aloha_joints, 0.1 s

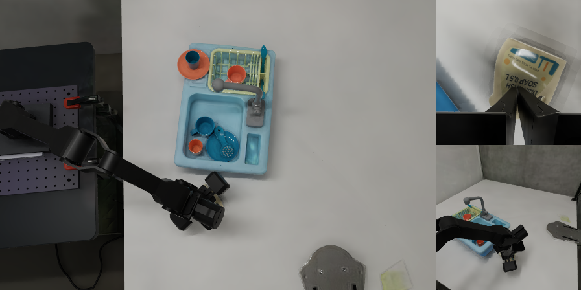R joints -29 156 114 -34 -14 26, 492 -228 37, 33 10 -94, -75 -58 -32, 1. Camera 519 -348 1207, 1 24 -97, 100 -8 -1
[-0.512, 2.715, 1.993, -0.600, -0.248, 0.447, 0.01]

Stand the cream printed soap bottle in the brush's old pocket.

[-0.538, 2.730, 2.024, -0.631, -0.251, 0.421, 0.02]
